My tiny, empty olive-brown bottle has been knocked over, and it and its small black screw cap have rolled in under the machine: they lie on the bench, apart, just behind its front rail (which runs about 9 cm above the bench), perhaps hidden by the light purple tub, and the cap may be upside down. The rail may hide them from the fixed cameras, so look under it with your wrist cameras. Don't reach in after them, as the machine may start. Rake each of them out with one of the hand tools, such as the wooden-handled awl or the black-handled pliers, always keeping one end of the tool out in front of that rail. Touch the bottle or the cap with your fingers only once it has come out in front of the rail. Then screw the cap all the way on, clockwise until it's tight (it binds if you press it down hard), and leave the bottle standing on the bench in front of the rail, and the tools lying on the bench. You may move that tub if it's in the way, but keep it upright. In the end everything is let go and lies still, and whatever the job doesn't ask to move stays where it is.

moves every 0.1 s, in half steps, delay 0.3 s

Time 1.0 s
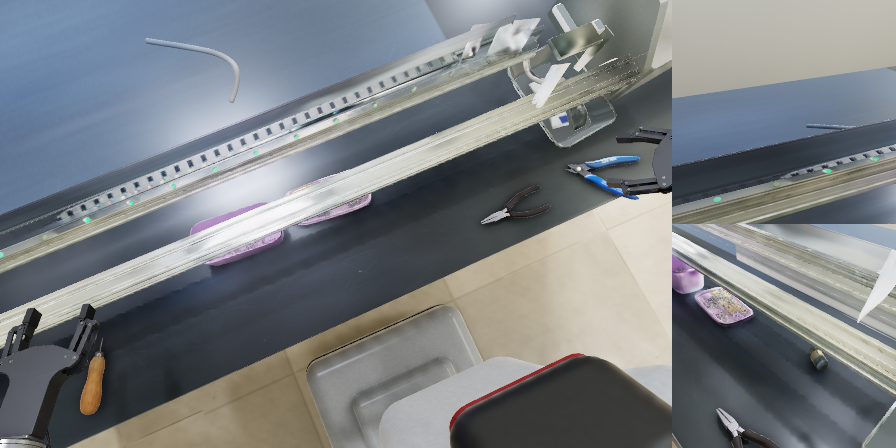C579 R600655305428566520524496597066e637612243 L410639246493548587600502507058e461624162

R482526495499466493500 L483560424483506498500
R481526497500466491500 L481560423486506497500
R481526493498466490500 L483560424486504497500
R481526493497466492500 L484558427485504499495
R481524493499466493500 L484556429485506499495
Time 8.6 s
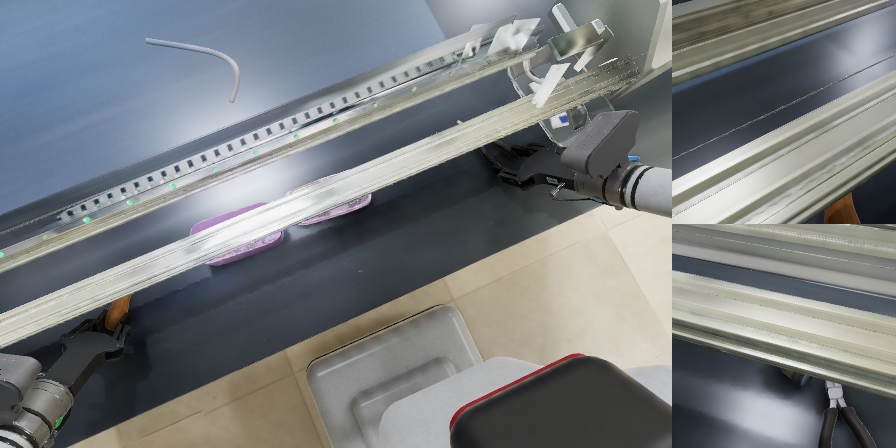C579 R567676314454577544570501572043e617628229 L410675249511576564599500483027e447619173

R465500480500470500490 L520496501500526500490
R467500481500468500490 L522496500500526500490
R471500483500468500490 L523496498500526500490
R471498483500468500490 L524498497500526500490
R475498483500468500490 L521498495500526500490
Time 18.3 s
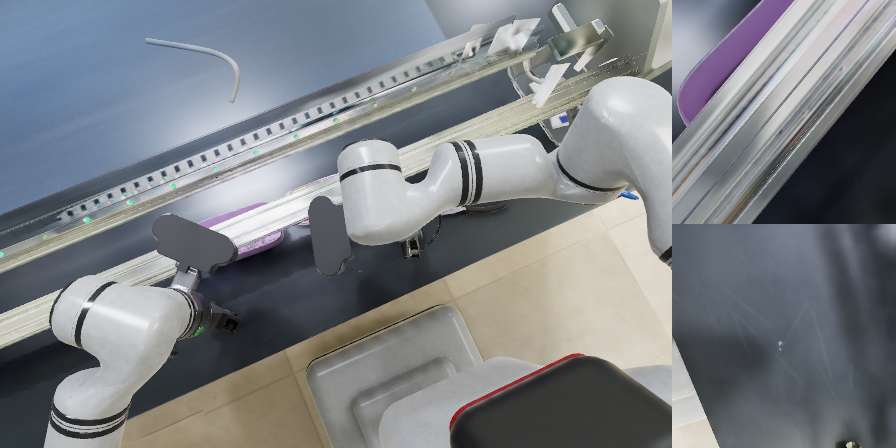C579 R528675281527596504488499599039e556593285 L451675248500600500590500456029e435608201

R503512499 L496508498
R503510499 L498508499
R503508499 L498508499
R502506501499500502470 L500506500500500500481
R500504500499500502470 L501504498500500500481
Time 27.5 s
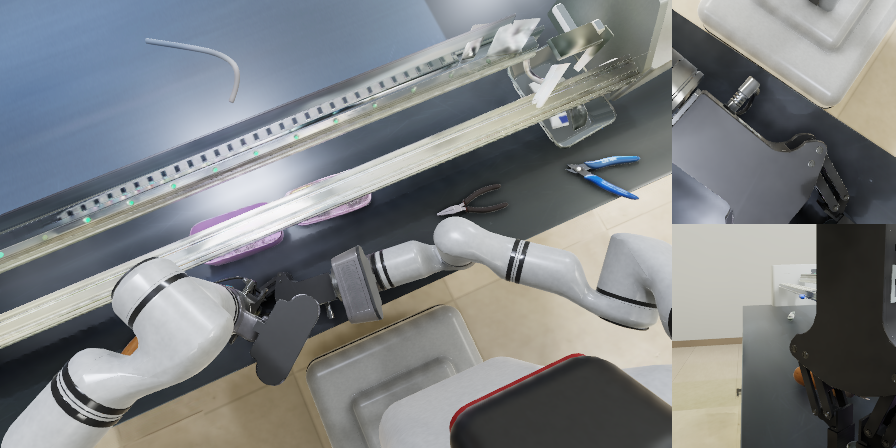C579 R462676249408529473471500596020e585631256 L464671249501600500446500416013e428589210

L497500505
L497502505
L498502504
L498500504
L497500505
L497502505
L498502504
L499500502
L500500500
L500500500500546500500
L500500500500592500500
L499500502500606500500
L499498502500608500500
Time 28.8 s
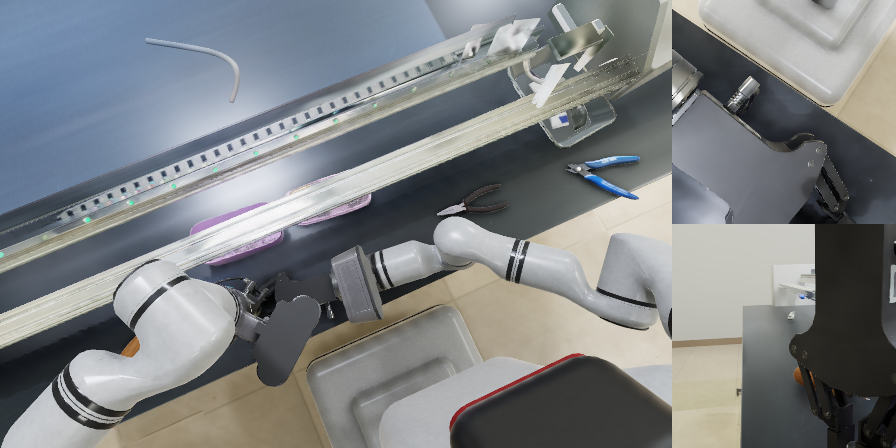C579 R462676249408529473471500596020e585631256 L463671249500600500435500424013e428589210

L499498502500606500500
L498498504502606501500
L498498504502606501500e498494499
L500498504500608500500e498496499
L500498504500608500500
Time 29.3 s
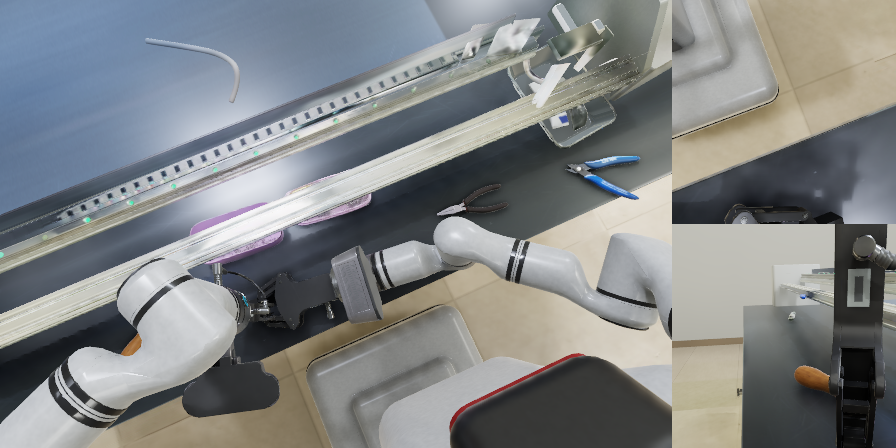C579 R462676249408529472471500596020e585631256 L463671248500600499401500515013e427585211

L500498504501606498500
L501498503501560498500
L499498502500514500500
hold
hold
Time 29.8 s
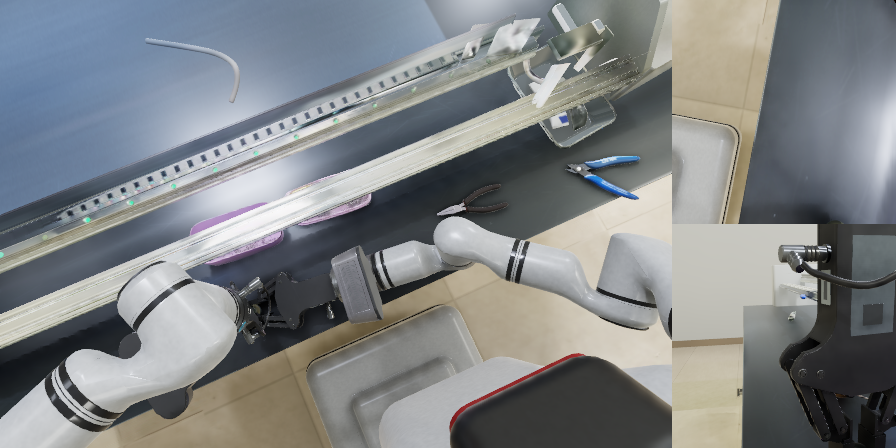C579 R462676249408529472471500596020e585631256 L463671249500600500448500586014e427582212

hold
L500498500500500500514
L500496500500500500510
R500502500 L500490500500500500506
R500504500 L503486499
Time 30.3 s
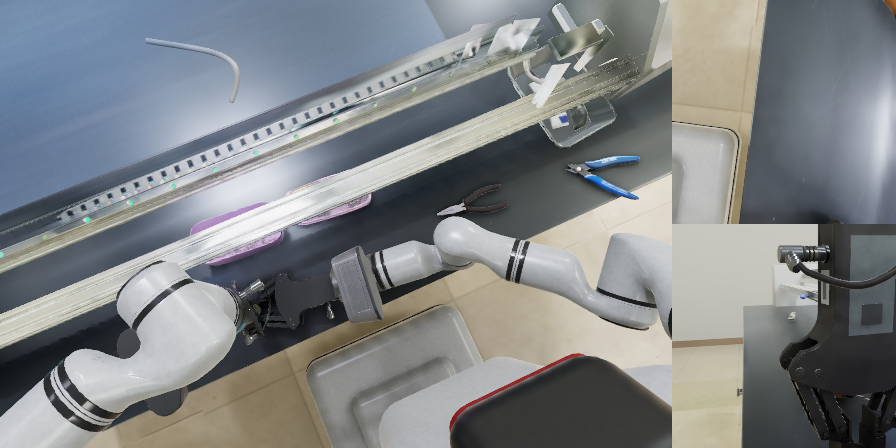C579 R462676249408529472471500596020e585631256 L463671249500600500449500586017e427582212

R500504500500500500516e502492519 L500472500
R500502500501500498516e502492523 L500460500
R501502507501500498512 L498454499
R500498509 L499454497
R519492507 L489458495
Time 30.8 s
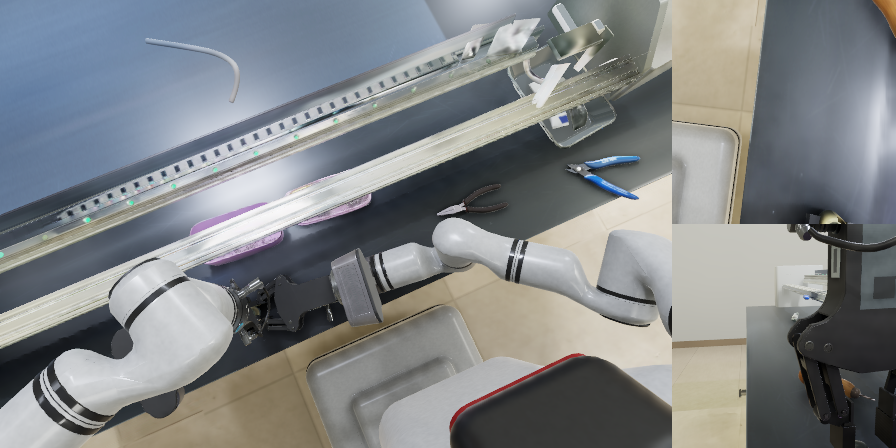C579 R462677248409529471470501595032e586630258 L463666249500600500449500586024e427579212

R537486510 L479464492
R561490522e562488525 L477470488
R568494526e564486524 L481476488
R562496527 L485482490
R538498517 L490490493
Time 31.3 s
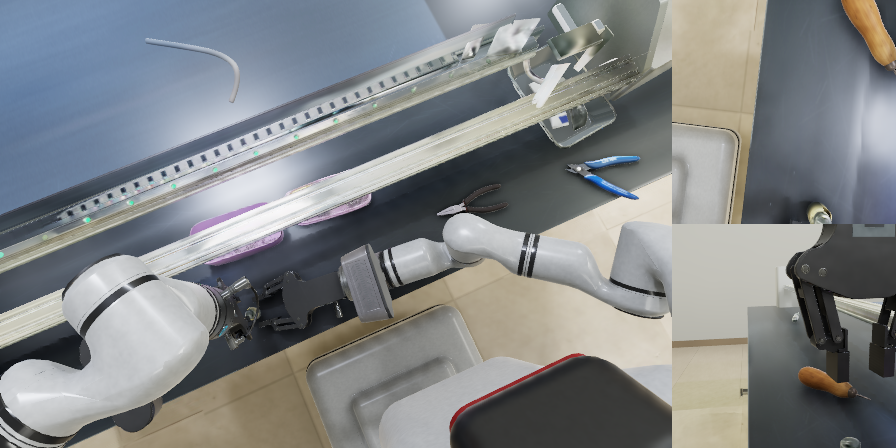C579 R467674249409529471470500595034e590629260 L461656249500600500449500586024e426572210

R531498509 L490492493
R530494506 L492490494
R531496509 L492490494
R527496509 L494492495
R521496506 L494494495
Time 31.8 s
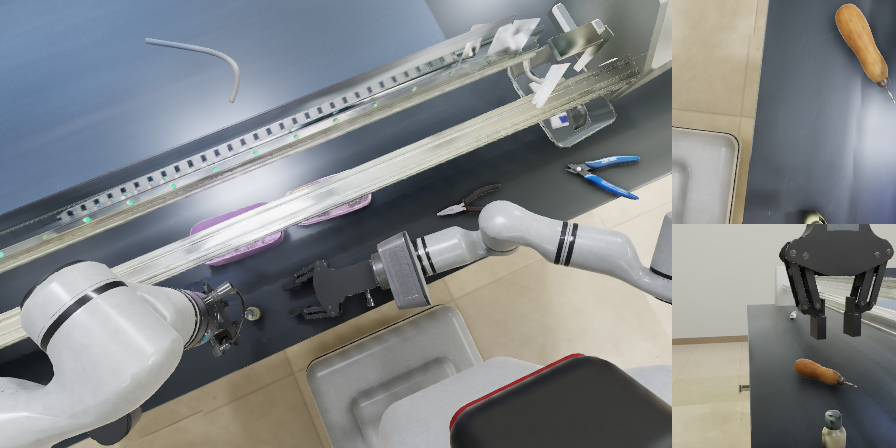C579 R479673254409529472470500596034e601627263 L458652247500600500449500586024e424569207

R517496506 L496496495
R513496505 L496498494
R511496505 L496498494
R511496505 L497496496
R511496505 L497496496
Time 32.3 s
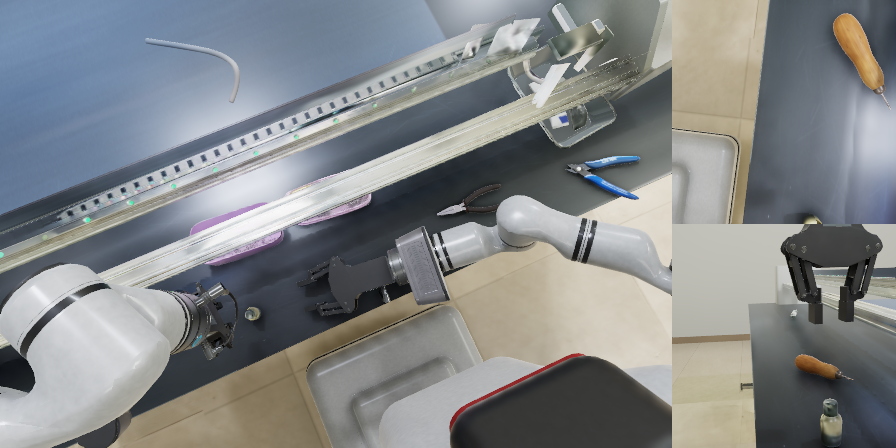C579 R484673255409530472470500596034e606626263 L457651247500600500449500586024e424568206

R512496504 L497498496
R505496503
R502496501
R500496500
hold
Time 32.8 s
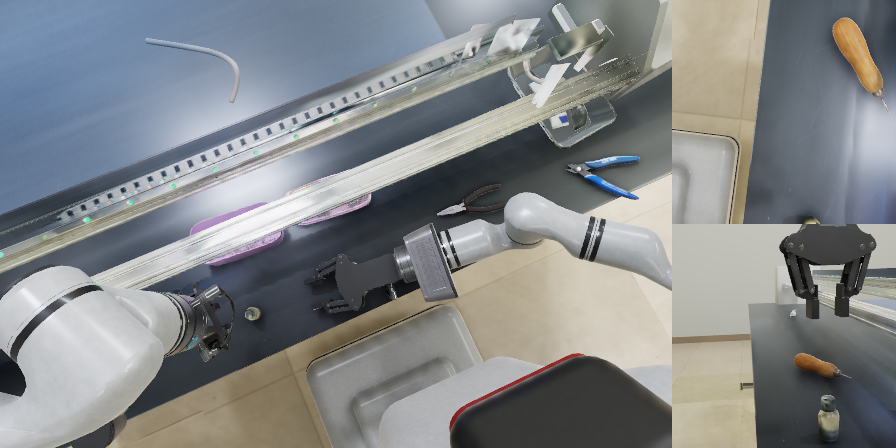C579 R486673256409530472470500596034e607625262 L456650246500600500449500586024e424567205

hold
hold
hold
hold
hold
hold
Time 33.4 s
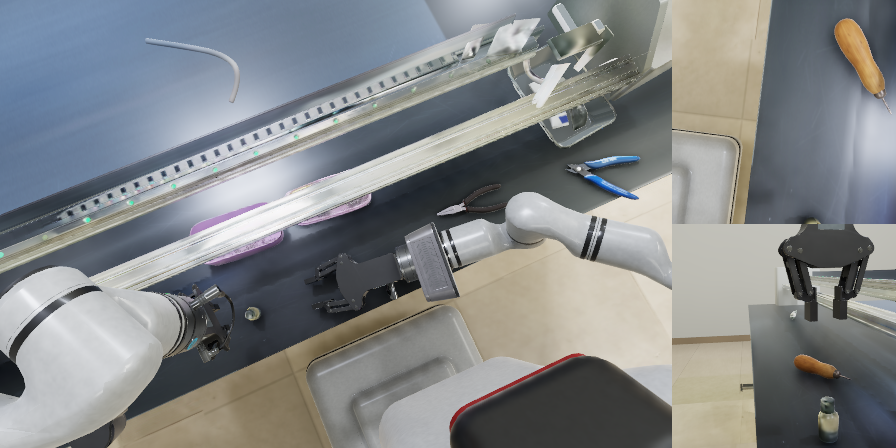C579 R486672256409529472471500596034e608625262 L456650246500600500449500586024e424567205

hold
hold
hold
hold
hold
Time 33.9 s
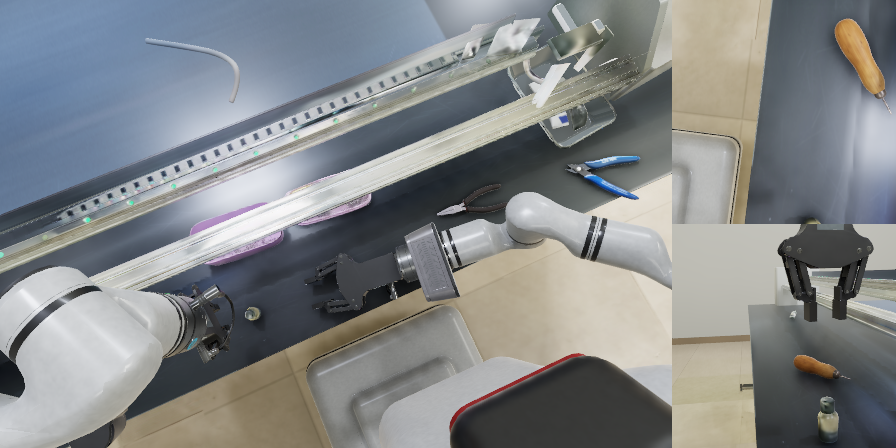C579 R486672256409529472471500596034e608625263 L456650246500600500449500586024e424567205

hold
hold
hold
hold
hold
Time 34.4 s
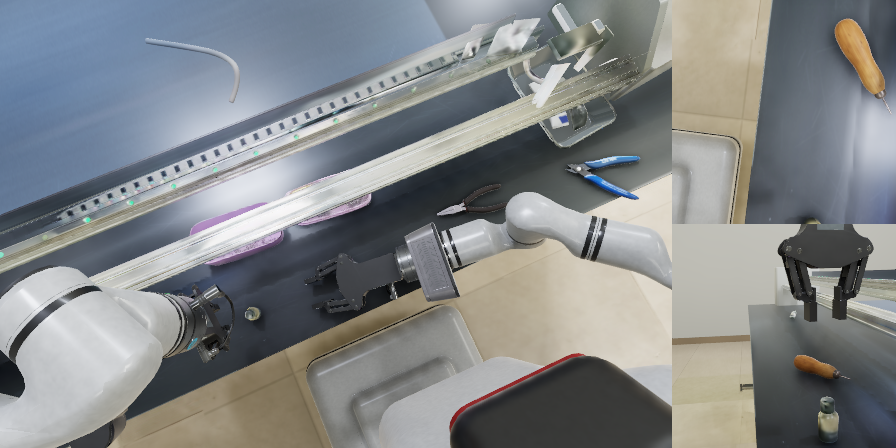C579 R486672256409529472471500596034e608625263 L456650246500600500449500586024e424567205

done
